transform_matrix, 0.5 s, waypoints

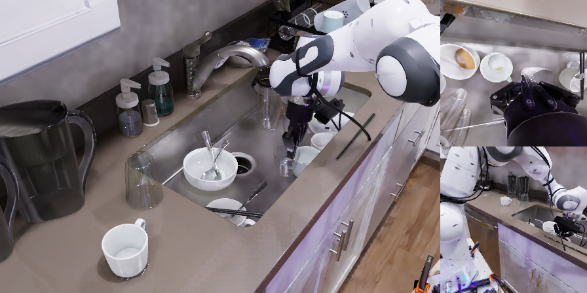R 585 -174 -74, -6 19 -98, -22 95 20, 5. Camera -15 687 768, 56 -54 -62, -69 -72 0
matrix: -0.973 -0.224 -0.057 0.585 -0.231 0.954 0.191 -0.174 0.012 0.199 -0.980 -0.074; gripper: 0.005

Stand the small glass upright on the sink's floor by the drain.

matrix: -0.756 0.648 0.091 0.634 0.654 0.747 0.121 -0.211 0.010 0.151 -0.988 -0.052; gripper: 0.000
